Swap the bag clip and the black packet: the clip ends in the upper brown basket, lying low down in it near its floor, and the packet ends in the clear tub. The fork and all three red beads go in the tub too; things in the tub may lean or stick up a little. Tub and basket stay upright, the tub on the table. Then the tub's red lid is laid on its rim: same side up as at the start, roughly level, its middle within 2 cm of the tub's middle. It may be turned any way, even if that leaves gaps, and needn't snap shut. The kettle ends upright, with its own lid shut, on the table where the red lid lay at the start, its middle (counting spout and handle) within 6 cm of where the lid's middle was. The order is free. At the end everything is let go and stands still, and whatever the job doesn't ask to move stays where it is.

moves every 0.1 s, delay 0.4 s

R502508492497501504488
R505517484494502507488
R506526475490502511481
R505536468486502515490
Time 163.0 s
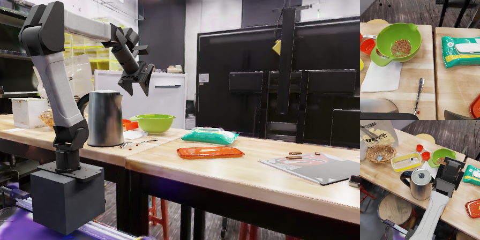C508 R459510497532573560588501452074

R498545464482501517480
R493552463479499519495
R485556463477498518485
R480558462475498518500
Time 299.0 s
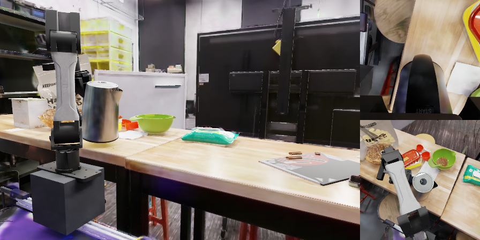C508 R409510496514598512525484596036

hold
hold
R500502499
R500502499
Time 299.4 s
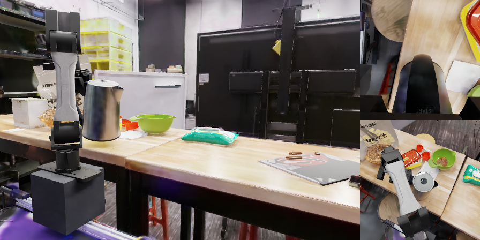C508 R409509496514598514525483595036

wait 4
R512501496499502498490
R524500492499504497490
R537500488499507496490
R546499483499509495490
R549497483500509494490
R547497483500507494490
R546499485498506494490
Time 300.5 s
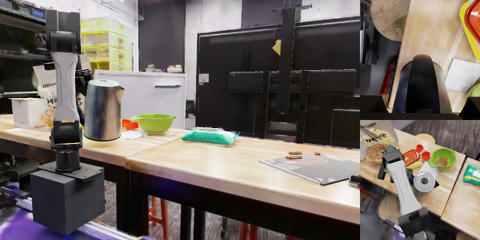C508 R412509496515598513527483595036

R545501486497505495490
R545503488496505496490
R546503489496505496490
R546503489496504496490
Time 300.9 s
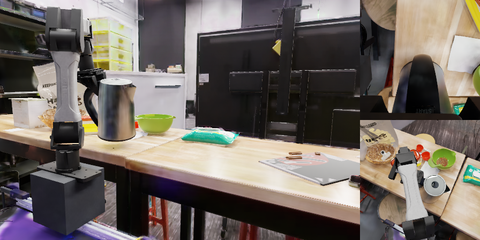C508 R426508491520597511537482591036

R545503489496504496490
R545504490495503497490
R545505490495503497490
R545506491495503498490
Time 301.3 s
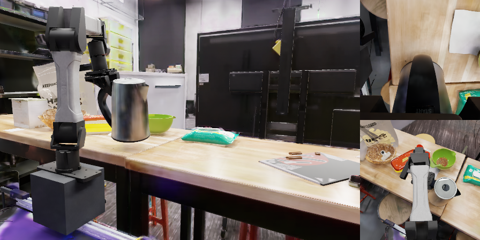C508 R442508488524597506546483587036

R546506493495503498490
R546507496495503498490
R547507499496503498490
R548504501498503498490
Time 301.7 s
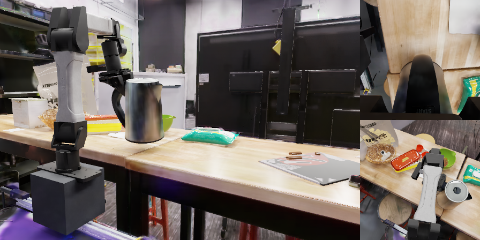C508 R456508483525597502552485584036

R549502501499503497490
R549501501500503497490
R549502500499503497490
R550503499500504497490
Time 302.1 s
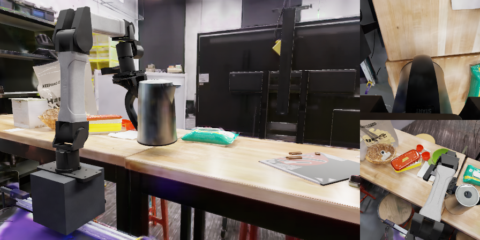C508 R467509480524597496557489582036

R551503498500504497490
R551503497500504496490
R551502497501504496490
R551502497501504495490
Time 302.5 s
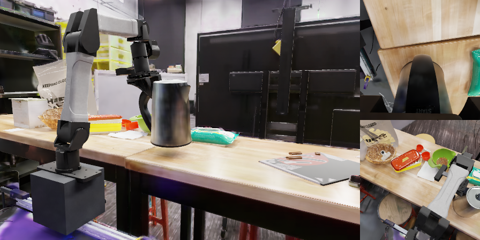C508 R482510476524597492562491578036

R552502496501505495490
R550503496501505495490
R546504497501504495490
R538504498501503496490
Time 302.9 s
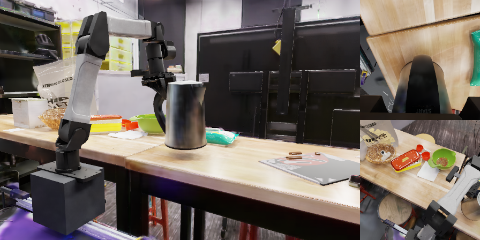C508 R494510473524597490567491574036

R530507501500502497490
R524510504500501498490
R519510505499500499490
R516511505
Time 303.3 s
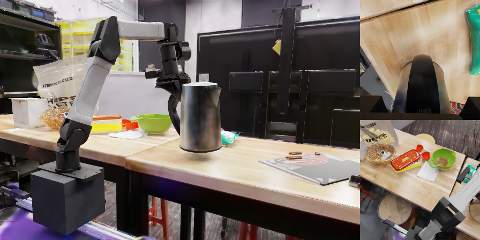C508 R507512470524596489571490570036

R515509505500501499490
R514508503
R513507503500501499490
R513508503
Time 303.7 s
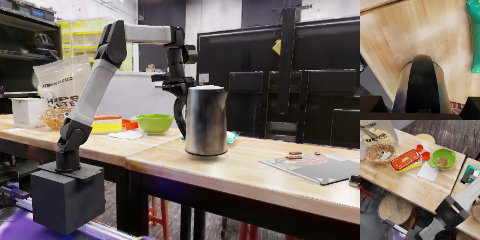C508 R512515470523597488571492570036

R513508504
R512508504500501499490
R512506504
R511504503
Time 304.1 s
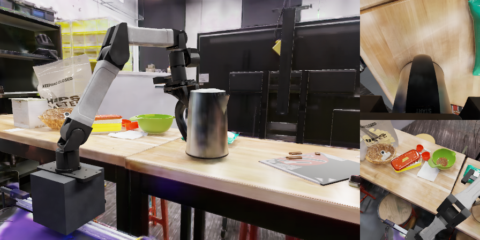C508 R513517471521597486571494570036

R509502502
R509501501502502498490
R509501501502502498536
R508501502501501498536
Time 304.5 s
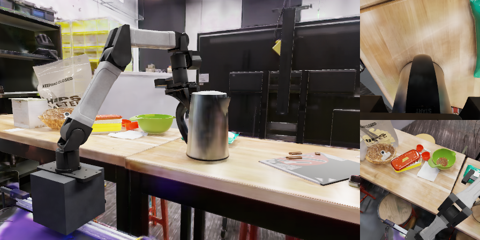C508 R514519471520597486571496570036

R506501503501501498533
R499512504502501503512
R493520507504500507500
R493520508504500507500
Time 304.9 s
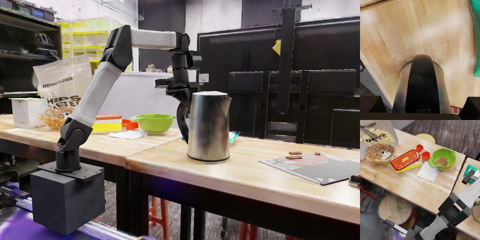C508 R515518471523596485571494570048

R493517508504500507500
R494512508504500505500
R496508507504500504500
R497507506503500503500
